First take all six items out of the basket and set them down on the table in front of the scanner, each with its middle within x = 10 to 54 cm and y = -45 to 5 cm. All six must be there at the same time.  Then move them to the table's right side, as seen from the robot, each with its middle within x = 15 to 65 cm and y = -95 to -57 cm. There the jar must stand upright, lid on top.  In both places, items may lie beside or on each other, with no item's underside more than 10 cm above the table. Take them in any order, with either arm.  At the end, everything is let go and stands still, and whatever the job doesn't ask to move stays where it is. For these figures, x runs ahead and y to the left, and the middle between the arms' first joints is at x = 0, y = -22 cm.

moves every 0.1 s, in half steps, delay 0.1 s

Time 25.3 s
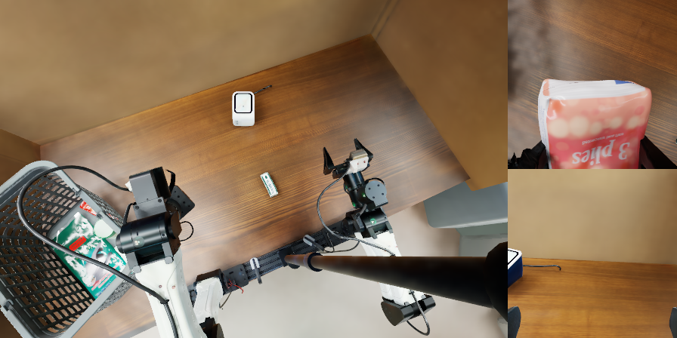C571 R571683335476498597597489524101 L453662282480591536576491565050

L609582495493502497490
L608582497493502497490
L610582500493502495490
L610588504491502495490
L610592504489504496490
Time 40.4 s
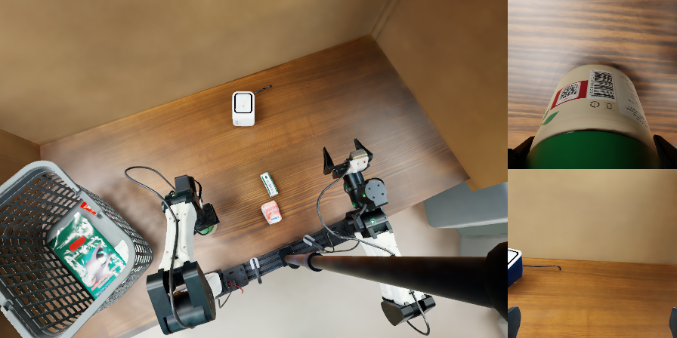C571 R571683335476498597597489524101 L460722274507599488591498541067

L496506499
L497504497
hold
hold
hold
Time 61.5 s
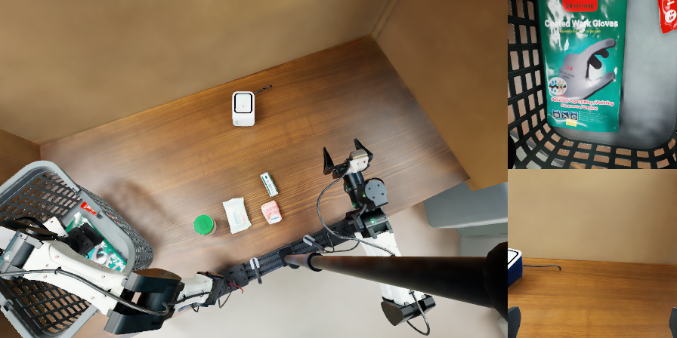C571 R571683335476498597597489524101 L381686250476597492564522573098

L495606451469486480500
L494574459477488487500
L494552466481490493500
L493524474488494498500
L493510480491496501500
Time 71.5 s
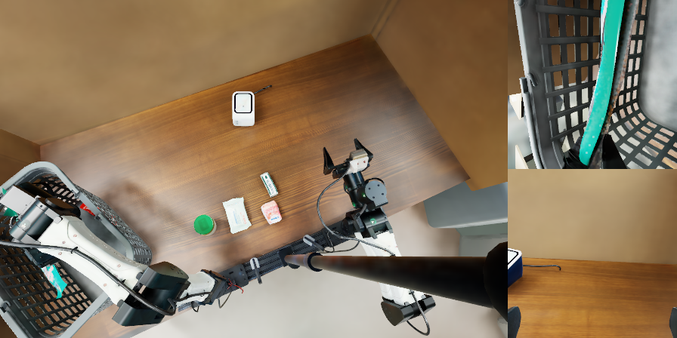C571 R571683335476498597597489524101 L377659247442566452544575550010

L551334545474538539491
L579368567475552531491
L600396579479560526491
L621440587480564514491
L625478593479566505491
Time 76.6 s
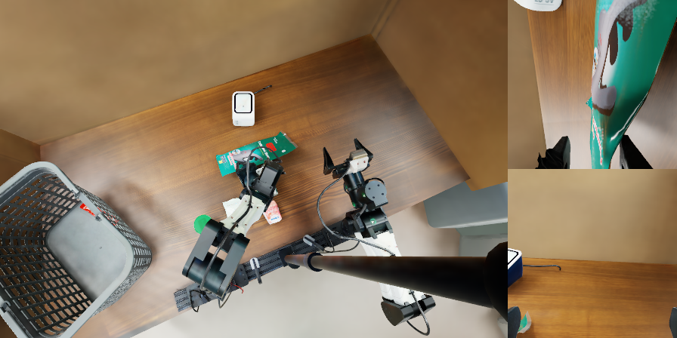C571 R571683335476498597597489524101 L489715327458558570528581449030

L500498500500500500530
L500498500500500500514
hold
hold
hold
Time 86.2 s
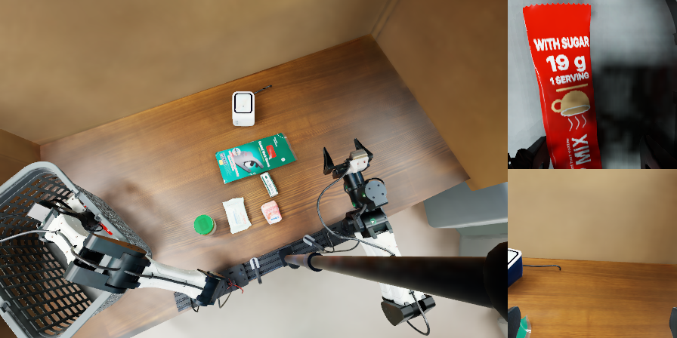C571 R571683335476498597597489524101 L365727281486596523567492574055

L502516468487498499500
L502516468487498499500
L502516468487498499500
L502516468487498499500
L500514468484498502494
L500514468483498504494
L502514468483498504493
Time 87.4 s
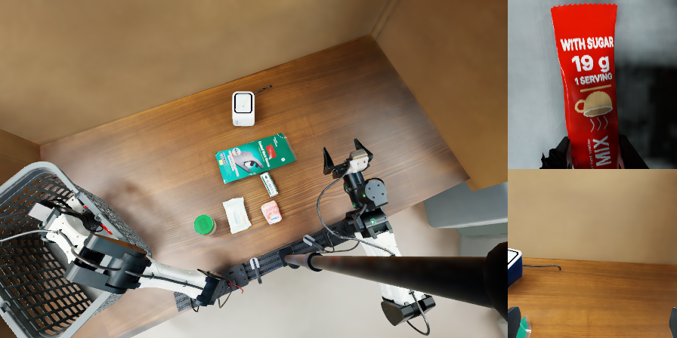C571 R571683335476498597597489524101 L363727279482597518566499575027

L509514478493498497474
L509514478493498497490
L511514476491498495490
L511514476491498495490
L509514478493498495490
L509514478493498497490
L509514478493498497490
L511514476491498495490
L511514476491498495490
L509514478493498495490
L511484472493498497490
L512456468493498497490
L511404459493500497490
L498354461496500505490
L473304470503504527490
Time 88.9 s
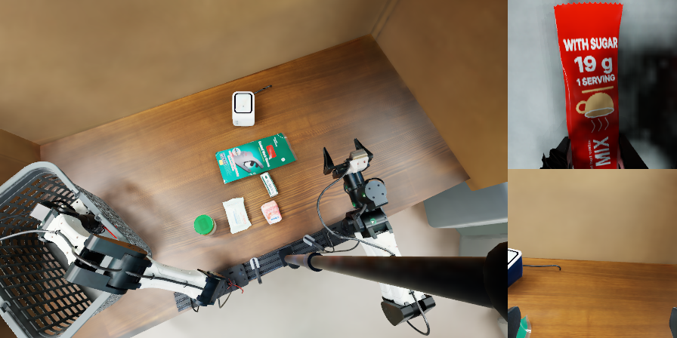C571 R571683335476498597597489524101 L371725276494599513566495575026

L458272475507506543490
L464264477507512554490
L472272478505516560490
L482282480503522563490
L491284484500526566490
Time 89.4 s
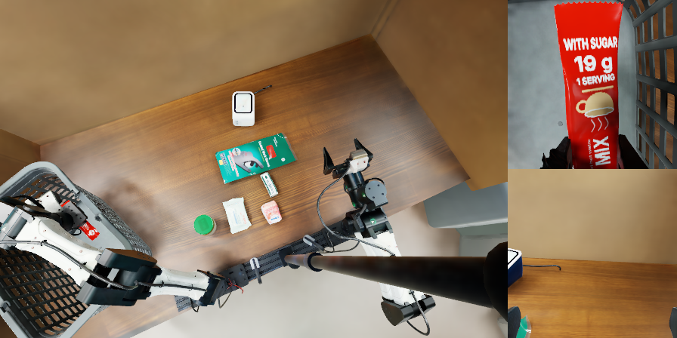C571 R571683335476498597597489524101 L368690274476596518571505570026

L516290493496538565490
L540294507493548564490
L581332529486564553490
L607366544480574541490
L627414554474578529490
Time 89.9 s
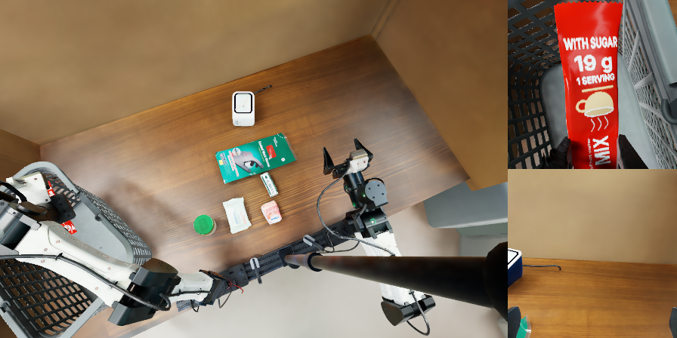C571 R571683335476498597597489524101 L376660279456585528584528546026

L630446557473578520490
L633472556475574516490
L633486556478570513490
L632502551482562508490
L629516548483554506490
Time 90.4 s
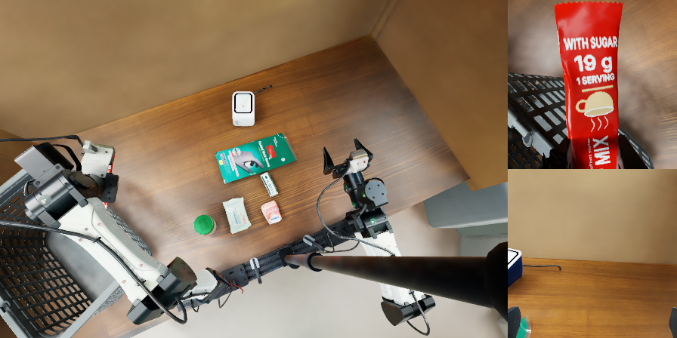C571 R571683335476498597597489524101 L406658296471590533594533491026

L624530546486548503490
L622536545489542502490
L617538547494538500490
L614540549496534499490
L613544550497530497490
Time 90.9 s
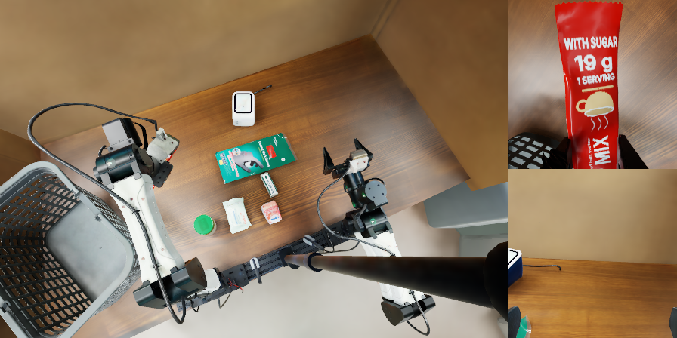C571 R571683335476498597597489524101 L435671310488595529585525454026

L614550555498530495490
L614560559495530492490
L616568560491530490490
L617568563490530487490
L617566563492530488490
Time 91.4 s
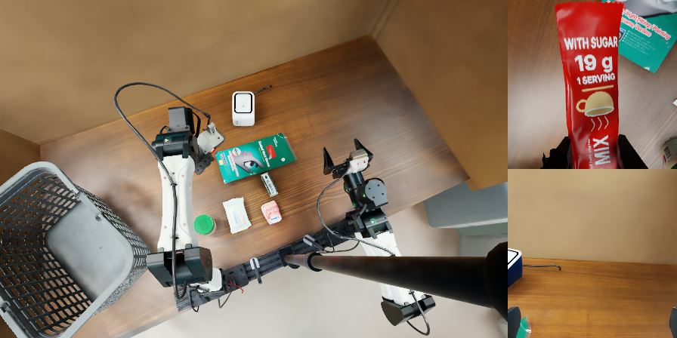C571 R571683335476498597597489524101 L462685323501597525571517432026

L617560569494530487490
L618546578501532487490
L618542582501532486490
L621544581501534486490
L604564570501530487490
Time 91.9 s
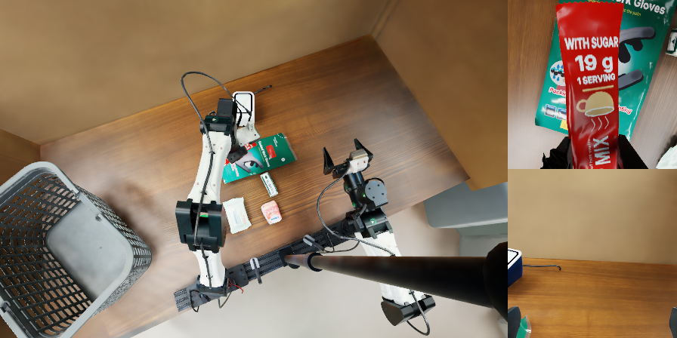C571 R571683335476498597597489524101 L489704336513598513554504416026

L587584557500528489490
L549586540501518492490
L521582529504510495490
L504556519503504497490
L496544505
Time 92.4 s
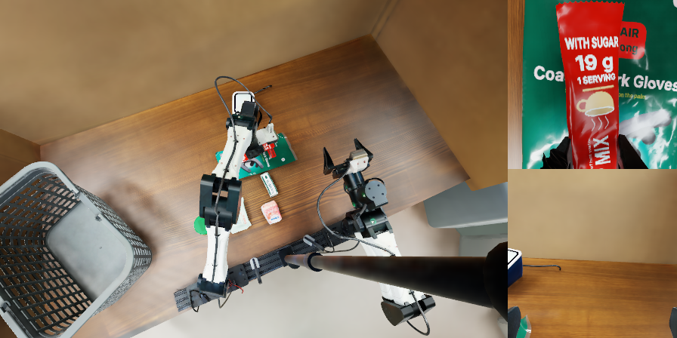C571 R571683335476498597597489524101 L503724345520598508543499410026

L495526502
L493510502
L495502502
L495502502
L493502502
L493500502
L493500502
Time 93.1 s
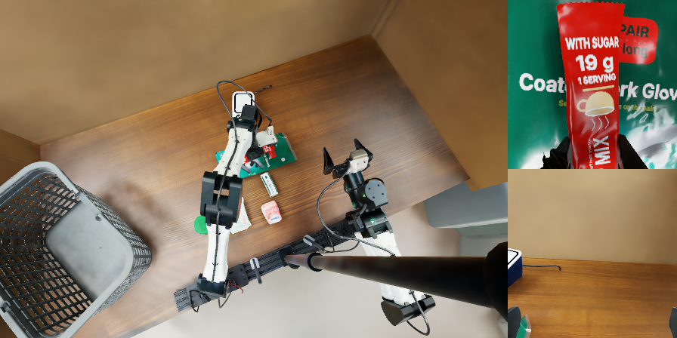C571 R571683335476498597597489524101 L503729345520598508542498409026

L495500502
hold
hold
L498500499500500500520
L498498499500500500520
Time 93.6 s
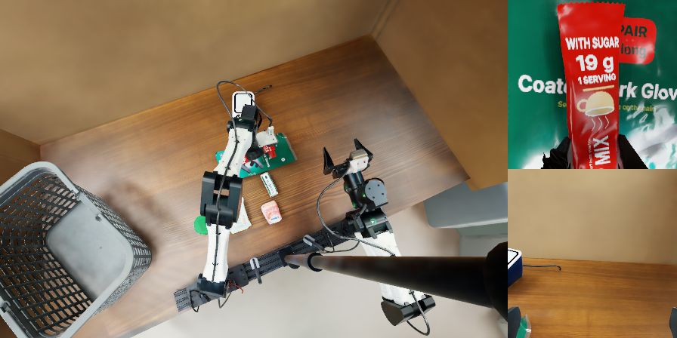C571 R571683335476498597597489524101 L503729345521597508541499409027

L497496501500500500516
L495494502
L495466502504498501500
L495438502506498500500
L494388504513498501500
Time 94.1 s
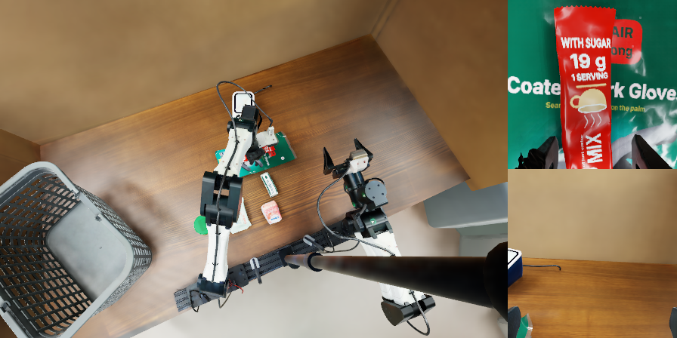C571 R571683335476498597597489524101 L504729344522597507540498408044

L494338510520496499500
L475298520535488499500
L453282516543480500500
L416306491538468506500
L387340471532458510500
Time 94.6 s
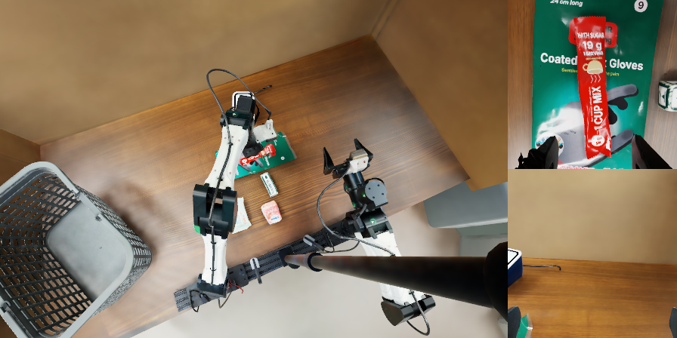C571 R571683335476498597597489524101 L500706342522597514543504410044

L371376450525452514500
L366390446522448515500
L366390446522448515500
L367388444524446516500
L367388438521446517500
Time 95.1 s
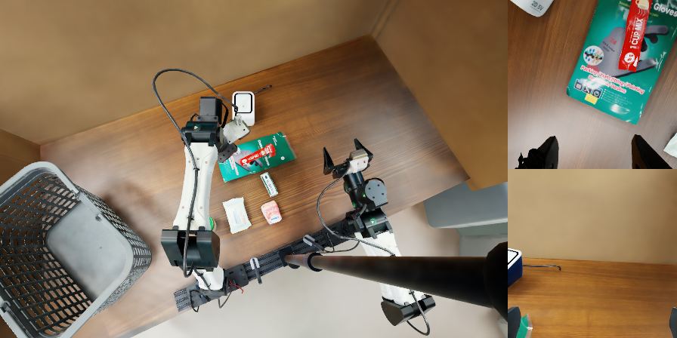C571 R571683335476498597597489524101 L475685332508595532565519427044

L368390436521446517500
R485510494486500497500 L368392436521448517500
R468520488473500492500 L367392433523448518500
R450524480458502488492 L367386433525448518500
R450518479451510488492 L369378434527448519500
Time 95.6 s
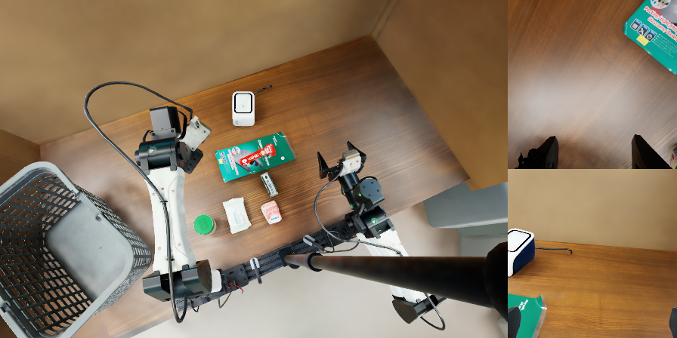C571 R565688333470512595594487531100 L449669320489591539583530452044

R450520479443516487491 L368376430529448520500
R452522481441522486494 L368382425531448520500
R443518482442524490492 L369392417529448520500
R433518480442522495495 L371400412529450520500
R421520478441520498492 L372408410530450522500
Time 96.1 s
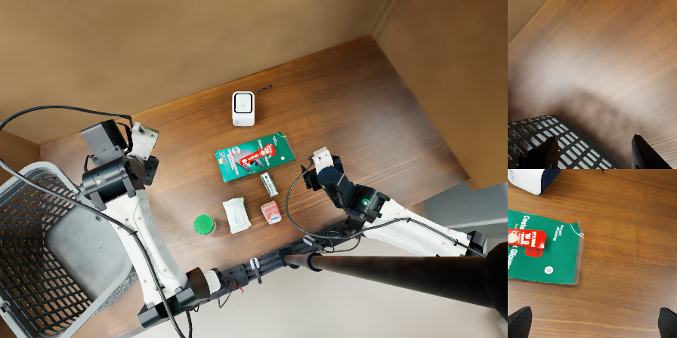C571 R551698325479561577590482539085 L421655307468585542590541485044

R412524472438516500494 L373414406530452522500
R402532464434512500492 L380426400528454522500
R397536460429508500495 L383440397524456520500
R399538457428506498493 L391454400523458518500
R400538455429504496495 L396464402522460515500
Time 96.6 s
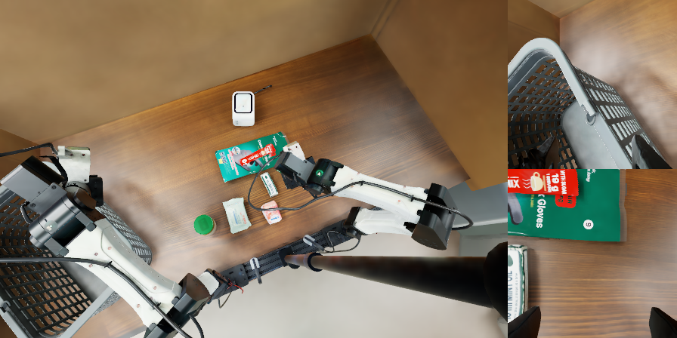C571 R536706320496590542591486538073 L391646288443572540582552524044

R415532460439504498495 L415470416520466514500
R426526465449504499500 L429472428519470512500
R443520469459504501500 L453476450514478508500
R450516474463502501500 L466478461513482505500
R469510481476502501500 L482484480510488502500
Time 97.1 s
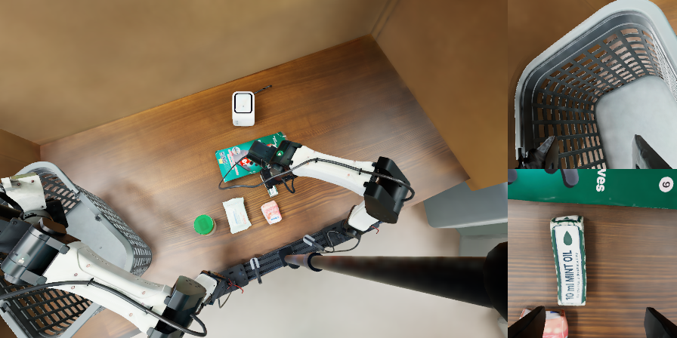C571 R522713314502600508591495540068 L373643273430563533571555545044

R479504488486502503500 L491486490508492501500
R490500494493502502500 L498484495507494503500
R493498497 L500482496507494503500
R494500498 L500482494506494502500
R496502499 L501484492506494502500
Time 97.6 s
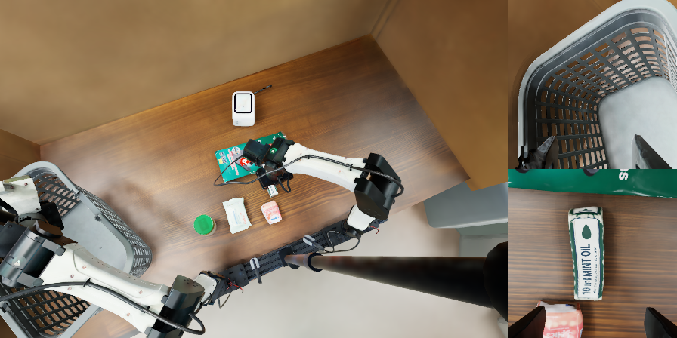C571 R519714312502600501592498540068 L371643272429563532570554547044

R496502499 L501484492506496502500
L502484494
L503484497
L504484500
L504484500
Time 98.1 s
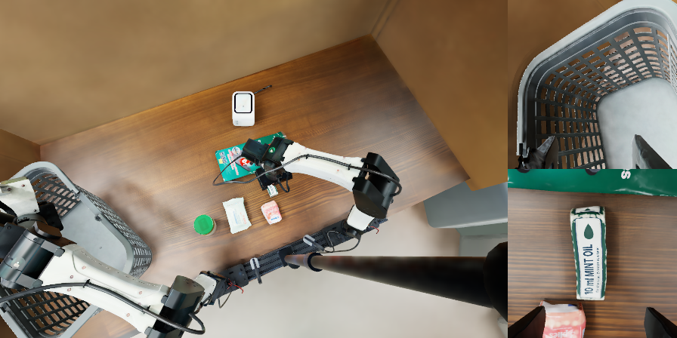C571 R519714312502600500592498539068 L371643271429563532569553550044

L503484499
L503484499
L504486500
L503492499
L503496499
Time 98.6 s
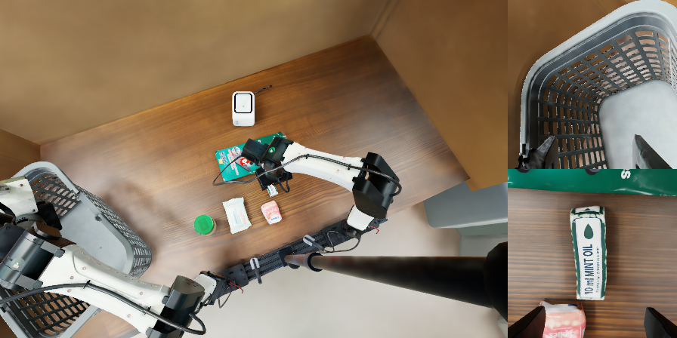C571 R519714312502600500592498539068 L371642271428562532568553550044

hold
hold
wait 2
R495528502500496500500
R492558505500494500500
R494590504498492499500
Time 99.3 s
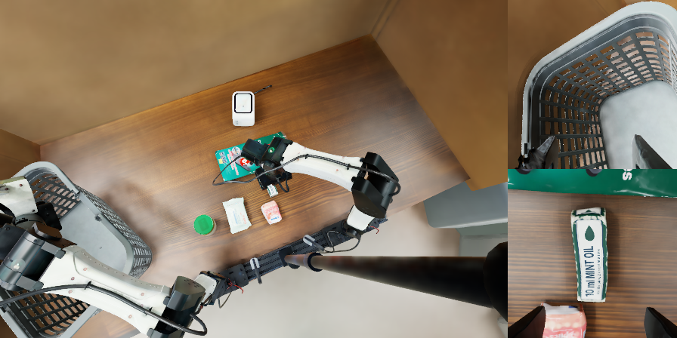C571 R517715313501600500592499539068 L371641271428561533568553550044

R508610495496492494500
R517596489497492492500
R520572488497494492500
R517540489498494495500
R514522492497496497500
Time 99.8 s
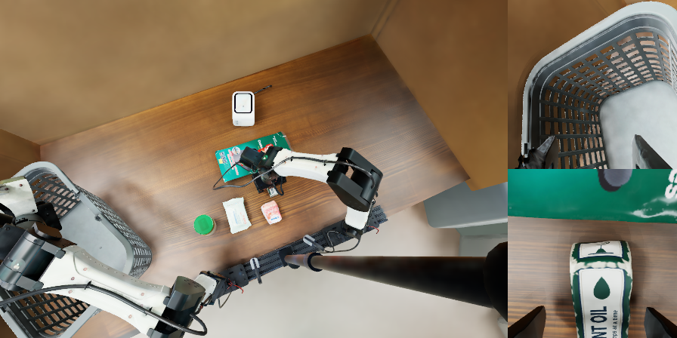C571 R516731314501600500591499541068 L371641271428561533568553550044

R514514492
R514512492
R514512492
R514512492
R511510494
R506506496
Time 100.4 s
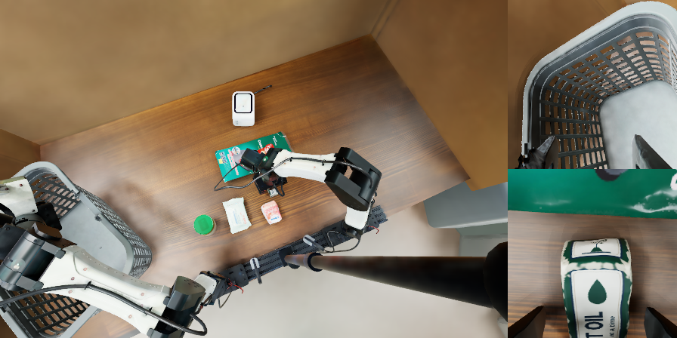C571 R517733313502600499591498542068 L371641271428561533568554550044

R503502499
hold
hold
R503502499500500500460
R503502499500500500460
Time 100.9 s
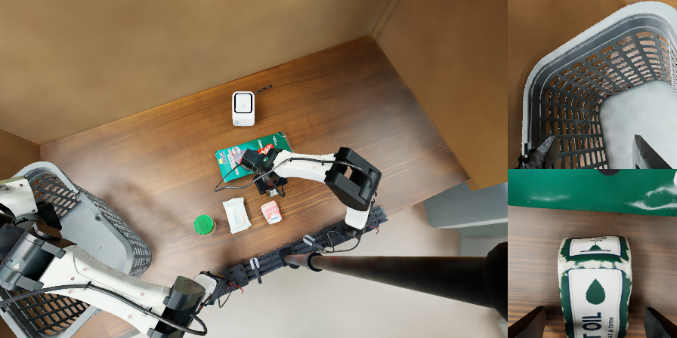C571 R517733313502600499590499543057 L371641271428561533568554550044

R504502500501500498460
R506502500501500496465
R506502500501500496466
R506502500501500496466
R509474504
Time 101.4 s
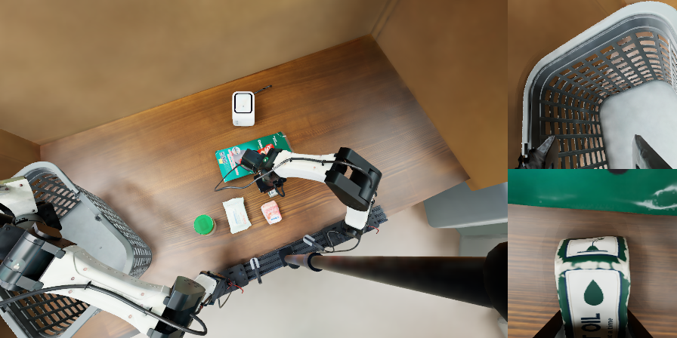C571 R517734312501600498590500543035 L371641271428561533568554550044

R515448506
R546422524
R560400549508502512490
R590412567511500517490
R612444565509496514490
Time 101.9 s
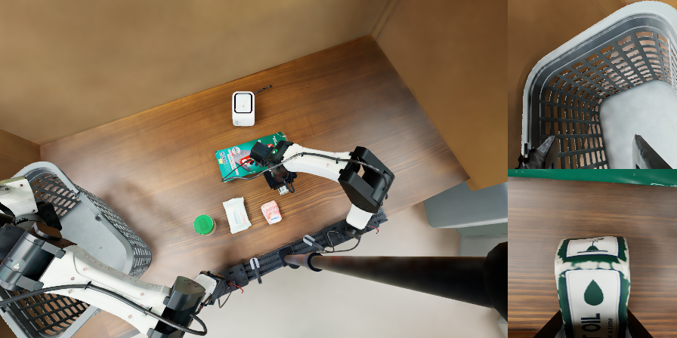C571 R529726315506600496592496540035 L371641271428561533568554550044

R630472559505492508490
R630480557506490507490
R629478561508488507490
R628476562508486507490
R630478563509484505490
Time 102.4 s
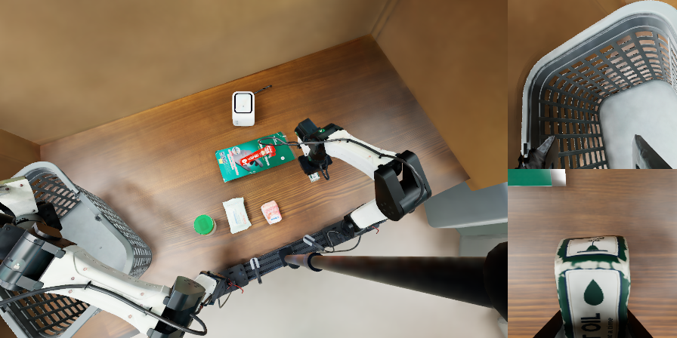C571 R559723326504600494594499535035 L371641271428561533568554550044

R631478561509482505490
R633480562509482504490
R633478567511482504490
R633478573511482504490
R635480578509482504490
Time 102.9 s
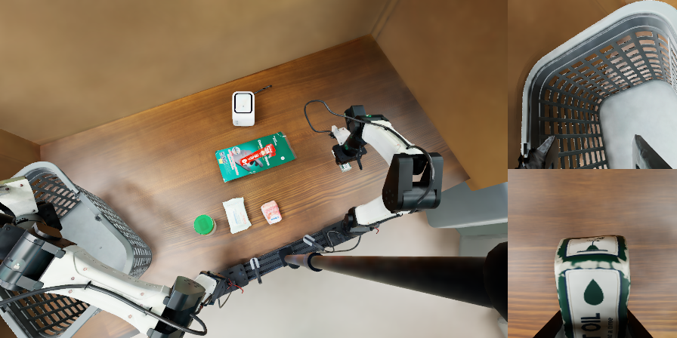C571 R589723335501600494594501533035 L371641271428561533568554550044

R637480579510482502490
R639480579510482502490
R640480576508484501490
R644480577509486499490
R644482577509488499490
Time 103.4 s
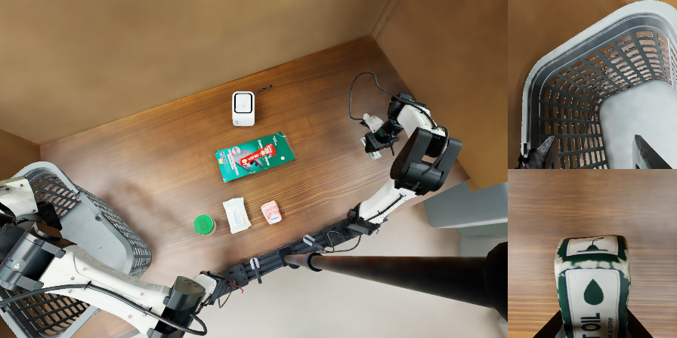C571 R618723348499600494594503535035 L371641271428561533568554550044

R646482576510490497490
R645492573510490497490
R642500570510490497490
R611526558510492497490
R579546546510492497490
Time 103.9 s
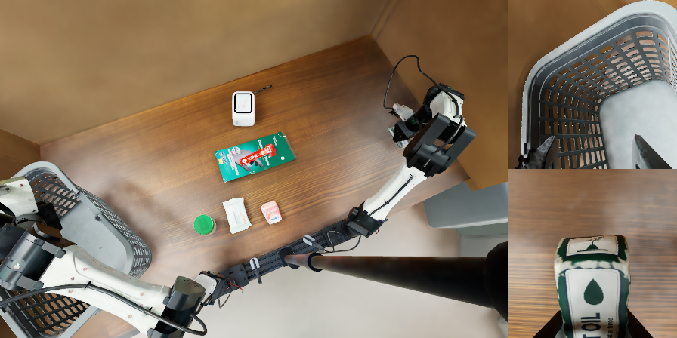C571 R648725359498600495593504537035 L371641271428561533568554550044

R542544531507494498490
R525532529507494498490
R518506526510498497490
R515498523510498497490
R512498520507500498490
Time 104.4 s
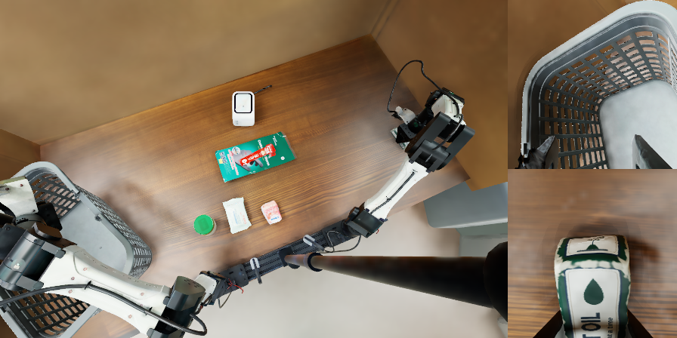C571 R654734362498600495592504539035 L371641271428561533568554550044

R511498517507500498490
R511498517507500498490
R511498517506500500490
R508498512
R505498508
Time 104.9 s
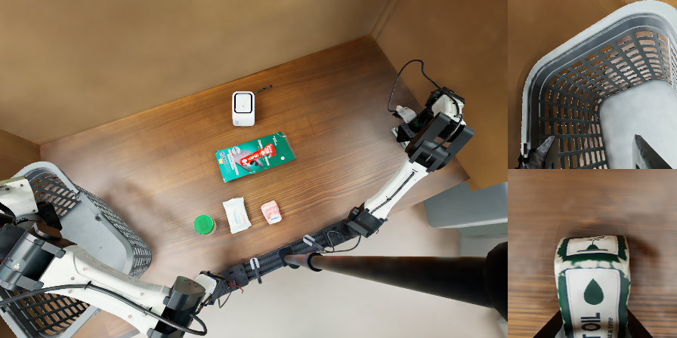C571 R655734363499600496592502540035 L371641271428561533568554550044

R502498505
R500498504
R499498504
R497498503
R499498504
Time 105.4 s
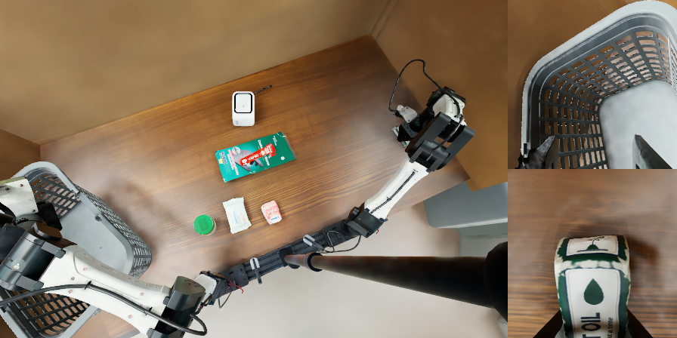C571 R656734364499600497592502540035 L371641271428561533568554550044

R499498504
hold
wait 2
R498498499500500500520
R500496500501500498520
R498494499501500498517
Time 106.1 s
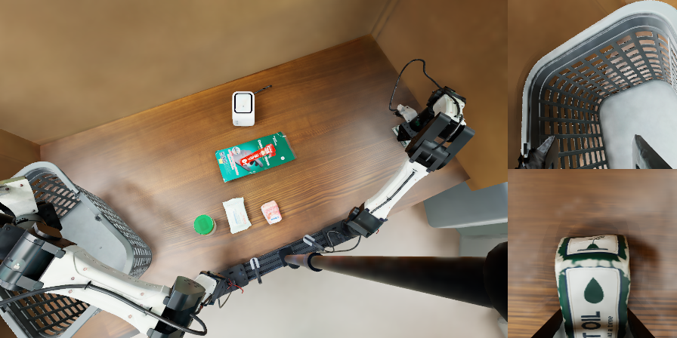C571 R656734364499600498592502540045 L371641271428561533568554550045

R498494499
R498466499
R500438500501500496500
R501388503507500494500
R502348507513500490500
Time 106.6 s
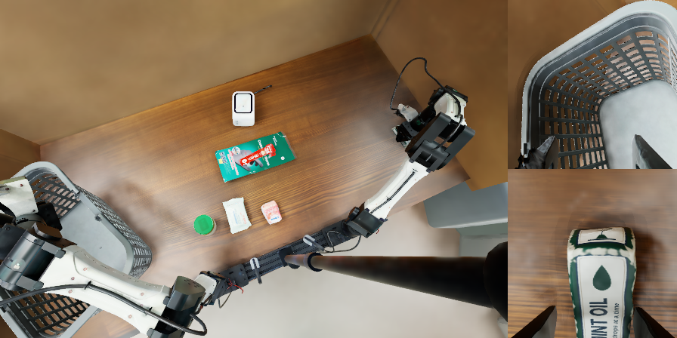C571 R655731363497600496592505539053 L371641271428561533568554550045

R465350486516500487500
R431364469519500484500
R389410438513502490506
R365456433507502494506
R354486422501502498506
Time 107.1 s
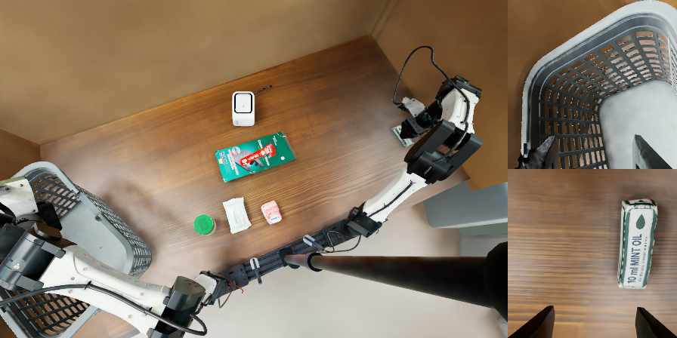C571 R644710356501600501591499541057 L371641271428561533568554550045

R358492419
R362490419501508498500
R366488420503508497500
R366492420503510497505
R367496418503510497505
